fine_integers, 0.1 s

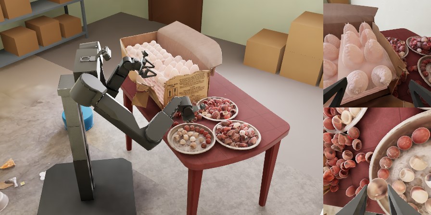R 523 -51 95, 21 40 -89, 12 -92 -38, 31. L 360 240 264, 93 1 -37, 0 -100 -1, 99. Camera 172 -1542 1217, 11 82 -56, 99 -13 0
52256,-5121,9527,-27187,-1060,-3265,3112,35978,23970,26404,-25950,12,-17544,9933

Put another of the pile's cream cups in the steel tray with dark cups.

51058,-8206,9188,-27331,-1223,-3123,2602,35978,23970,26404,-25950,12,-17544,9932
